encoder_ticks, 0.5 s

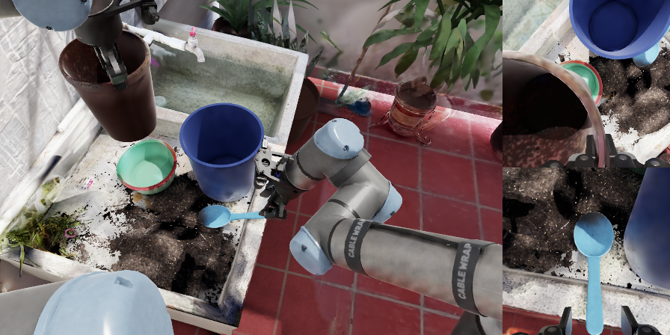R joints -48 -95 -129 -25 103 -37, 422 -20 119, 11 40 -91, 99 -16 5, 48. L joints -82 -93 -76 -97 92 73, 537 254 419, 7 5 -100, -90 -42 -9, 13. Camera 1 42 884, 57 -4 -82, -7 -100 0
1507,972,577,1761,3218,1626,48,1110,993,1188,944,3099,2874,13

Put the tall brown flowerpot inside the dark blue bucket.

1470,956,551,1792,3245,1608,48,1110,993,1188,944,3099,2874,0
